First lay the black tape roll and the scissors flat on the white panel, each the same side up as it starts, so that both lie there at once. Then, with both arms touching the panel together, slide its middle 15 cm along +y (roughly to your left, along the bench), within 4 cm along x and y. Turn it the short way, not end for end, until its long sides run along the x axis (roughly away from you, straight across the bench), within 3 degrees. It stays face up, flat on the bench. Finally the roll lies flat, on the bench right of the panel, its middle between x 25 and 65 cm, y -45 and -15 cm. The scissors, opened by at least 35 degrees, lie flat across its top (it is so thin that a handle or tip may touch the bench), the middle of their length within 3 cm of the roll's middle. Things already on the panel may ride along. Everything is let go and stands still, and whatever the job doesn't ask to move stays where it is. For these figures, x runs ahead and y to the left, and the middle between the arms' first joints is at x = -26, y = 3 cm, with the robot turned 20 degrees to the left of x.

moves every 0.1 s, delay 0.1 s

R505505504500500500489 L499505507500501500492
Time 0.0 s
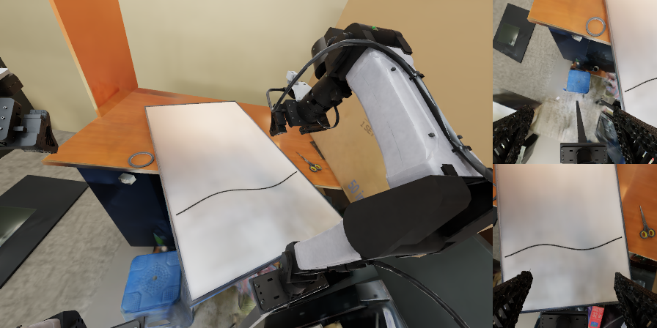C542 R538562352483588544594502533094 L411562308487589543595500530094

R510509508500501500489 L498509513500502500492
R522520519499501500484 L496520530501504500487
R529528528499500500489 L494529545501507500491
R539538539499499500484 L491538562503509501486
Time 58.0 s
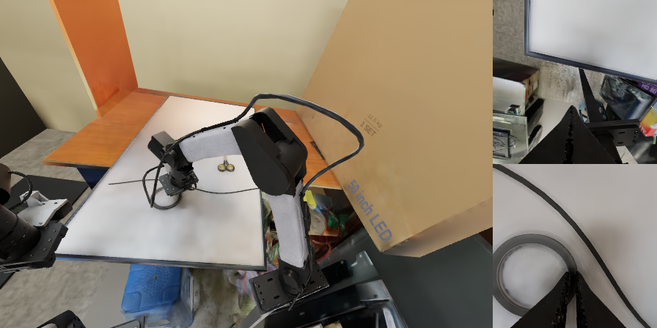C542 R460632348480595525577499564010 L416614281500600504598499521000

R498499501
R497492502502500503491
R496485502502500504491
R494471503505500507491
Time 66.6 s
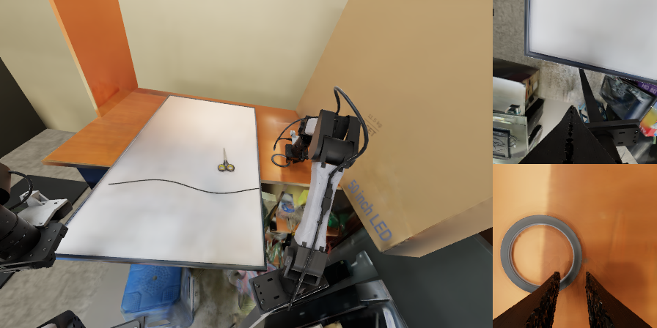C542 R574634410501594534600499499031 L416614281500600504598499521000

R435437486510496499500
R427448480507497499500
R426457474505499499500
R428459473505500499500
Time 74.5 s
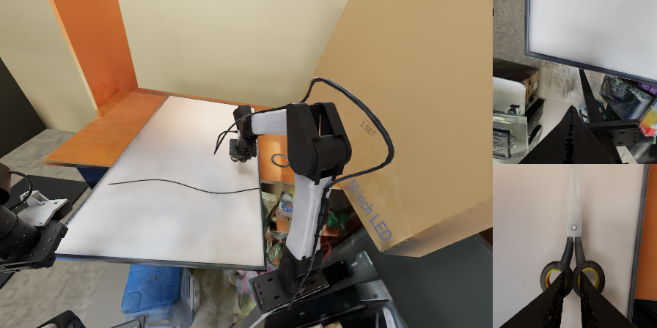C542 R515623392494590544600503508018 L416614281500600504598499521000

R578486519497503497490
R574487522498502498490
R565496521498500498490
R559506516496499498490
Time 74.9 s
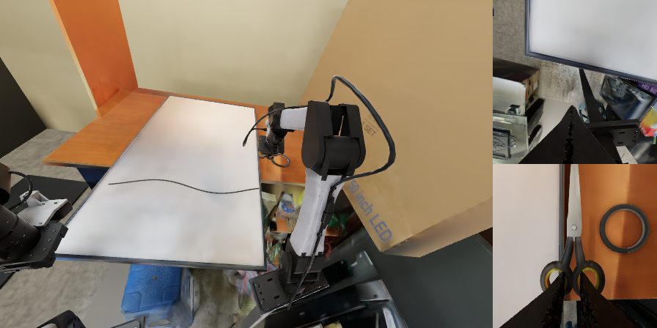C542 R544620400501591542600501497018 L416614281500600504598499521000

R545512511496497499490
R536511511498495499490
R525509509499495500490
R518508510501495500490
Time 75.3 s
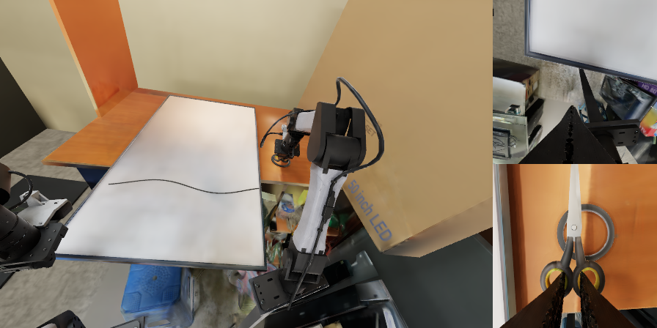C542 R561626403503593537600499495018 L416614281500600504598499521000

R511508511502496500490
R507508511503496500490
R504509512504497500490
R502510511505497500490
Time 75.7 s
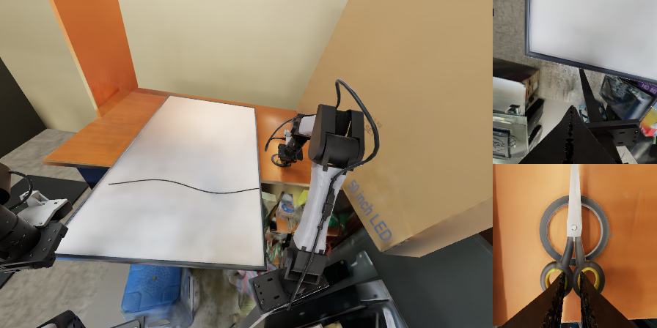C542 R565632403502594535600499497018 L416614281500600504598499521000

R501510509504498500490
R500511506503498500490
R500511503
R500509502
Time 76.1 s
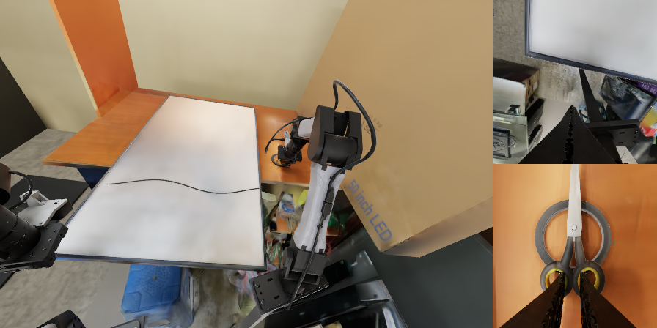C542 R565635405502593537600499497018 L416614281500600504598499521000

R500505502
R500503502
R500502502
R500502501
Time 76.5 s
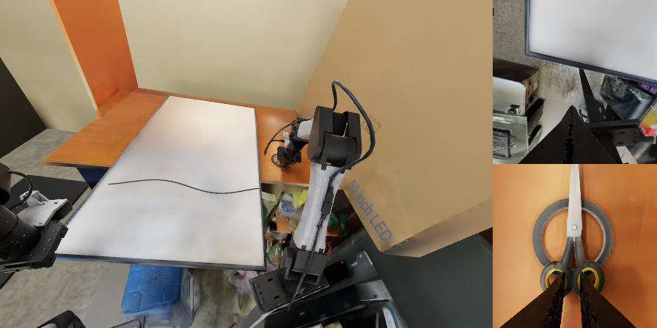C542 R565636405502593538600499498018 L416614281500600504598499521000

R500502500
R500502500
hold
hold
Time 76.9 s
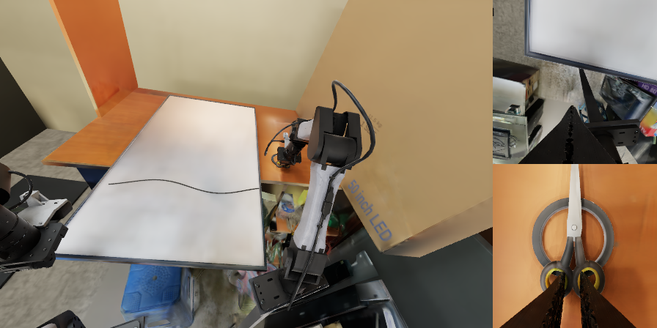C542 R565636405501592538600499498018 L416614281500600504598499521000

hold
hold
hold
hold
R500501499500500500540
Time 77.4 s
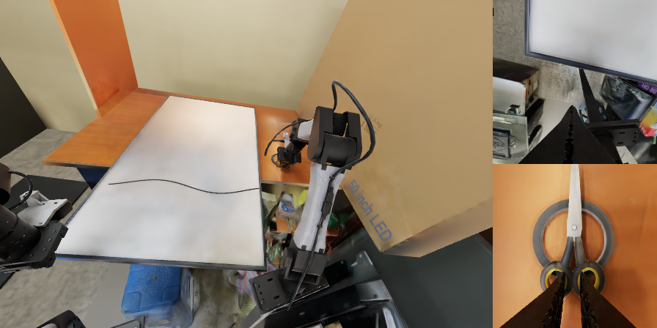C542 R565636405501592538600499499018 L416614281500600504598499521000

R500501499500500500540
R500500500500500500540
R500500499500500500531
R500500499499500500524
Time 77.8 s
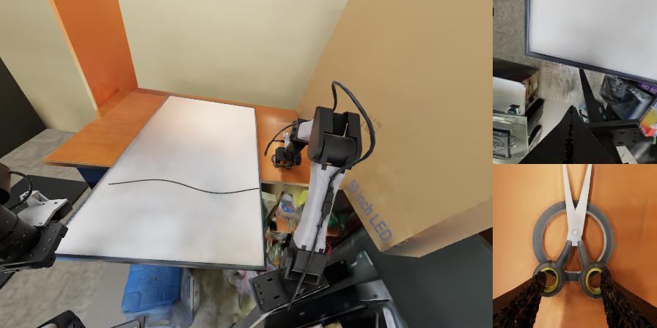C542 R565636406501592539600500499070 L416614281500600504598499521000

R500500498499500500509
R499501498
R499501498
R499501498
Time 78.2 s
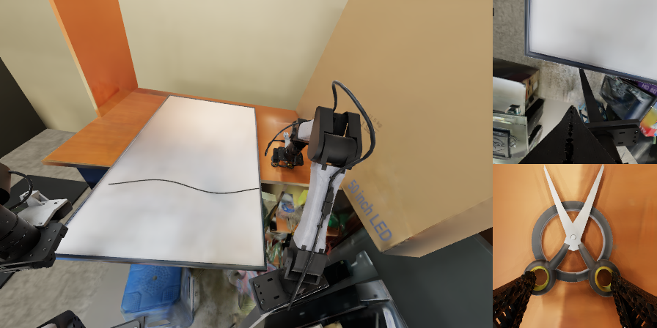C542 R566636406501592539600500499086 L416614281500600504598499521000

R499501498
R499501498
R499501498
R500501498
R500501498
R500500498
R499501498
R500497499
R501494501501500500500
R501481504504500499500
R501470506507500499500
R501453508510500499500
R502437510514500498500
R501433512516500498500
R501435514516500498500
R501452512513500498500
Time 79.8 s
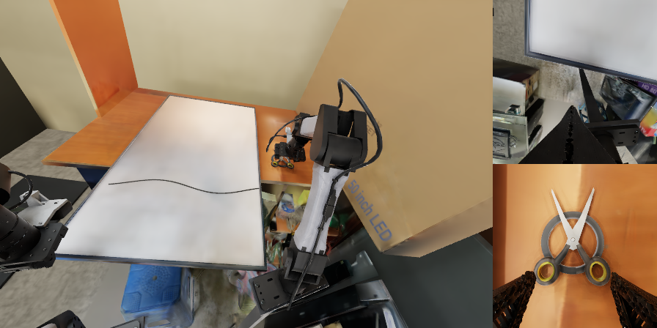C542 R566627406501590544600499499086 L416614281500600504598499521000

R501465509509500499500
R501470509508500499500
R501470509508500499500
R501470510509500499500
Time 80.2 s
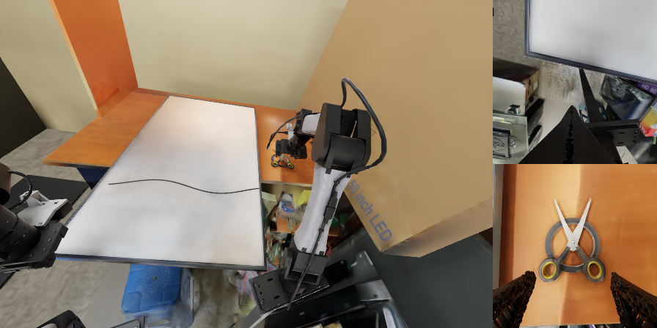C542 R566625406502589545600499499086 L416614281500600504598499521000

R502469511509500499500
R502471511509500499500
R501476510508500499500
R501485508506500499500
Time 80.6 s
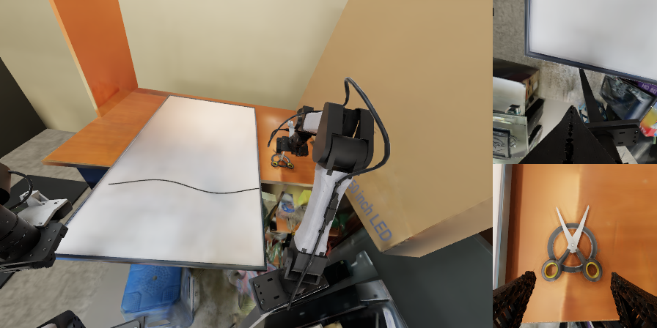C542 R566620407502587549600498499086 L416614281500600504598499521000

R500494506503500499500
R501499505
R501500505
R501501503
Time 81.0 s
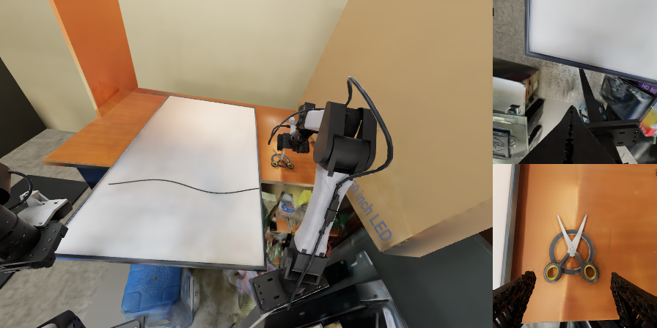C542 R566617408502586551600498499086 L416614281500600504598499521000

R501502502
R501504501
R501504500
R501504500
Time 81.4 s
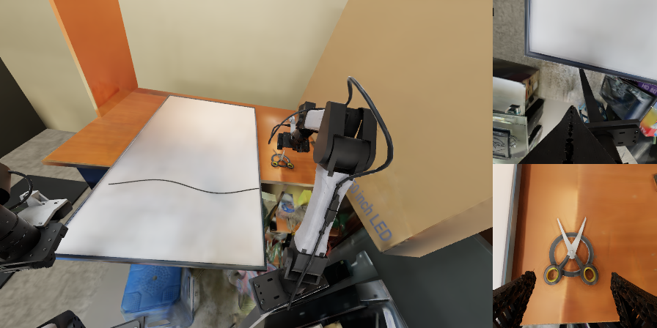C542 R566616409503585553600498499086 L416614281500600504598499521000

R501504499
R500504499
R500504499
R500504499
R500504499
R500504499
R500504499
R500504499
R500504500
R500504500
R500503500
R499502500
R500501500
hold
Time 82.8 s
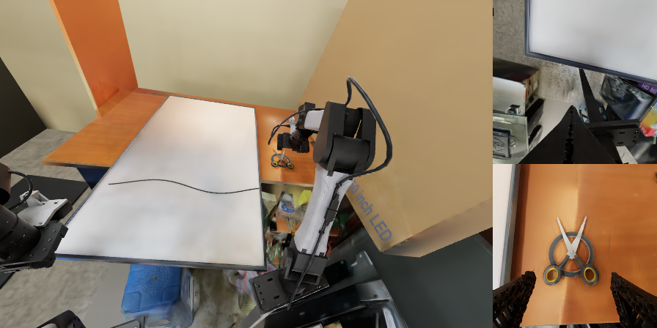C542 R566617409503585552600498499086 L416614281500600504598499521000

done
